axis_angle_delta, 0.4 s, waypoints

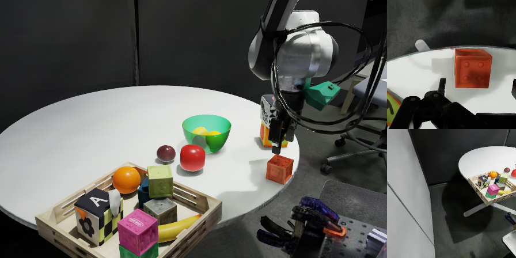R 319 -337 98, 0 0 -100, 11 99 0, 83. Camera 102 525 570, 44 -78 -44, -87 -49 0

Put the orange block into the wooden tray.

position: 0.5 -0.3 -4.8; rotation: -0.62 -0.31 -0.72 0.2; gripper: 8.3
